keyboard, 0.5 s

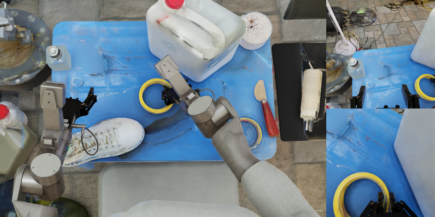R 17 1246 289, -36 81 47, 80 0 60, 11. L -212 1056 235, 11 57 81, 99 -2 -12, 70. Camera 1271, 0 98 18, 100 0 0

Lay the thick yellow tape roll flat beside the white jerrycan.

R> f4 w1 z23
